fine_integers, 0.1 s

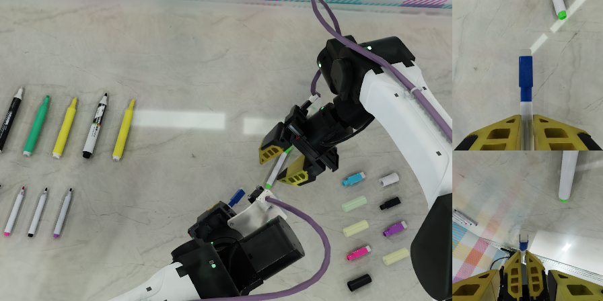R 372 -68 91, -37 64 -67, -53 -74 -42, 35. L 296 10 61, 63 4 -78, -57 -67 -49, 8. Camera 149 3 755, 35 1 -94, 4 -100 0
37188,-6751,9050,-23654,5498,7309,3545,29557,957,6068,-24786,10883,-8473,785

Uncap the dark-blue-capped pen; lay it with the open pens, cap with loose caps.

36956,-4751,9603,-22988,4726,7534,3551,30802,210,8859,-24519,10548,-9932,0
